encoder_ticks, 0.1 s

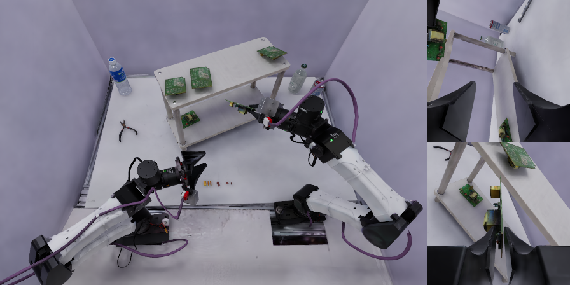R joints 31 50 58 -18 -23 -39, 244 -103 360, 59 79 -15, 70 -41 59, 9. L joints -52 29 17 8 26 68, 140 59 236, 22 -97 -6, -42 -4 -91, 46. Camera -204 70 941, 50 -7 -86, -10 -99 1
2399,2615,2710,1848,1790,1605,9,1458,2377,2244,2135,2348,2818,46

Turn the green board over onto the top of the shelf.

2379,2596,2741,1792,2002,1300,0,1541,2367,2216,2052,2358,2531,52
